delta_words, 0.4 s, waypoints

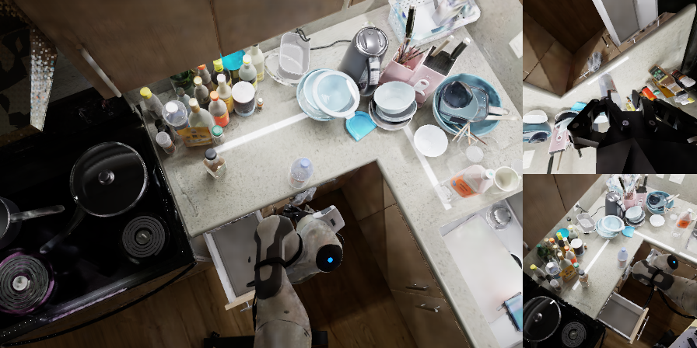R 126 1222 184, -12 87 48, -96 -22 16, 51. Camera 1464, 1 97 23, 100 -1 0

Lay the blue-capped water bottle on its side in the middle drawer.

R right 24 up 54 away 72 tipaway 9 ccw 5 tipright 10 open 10
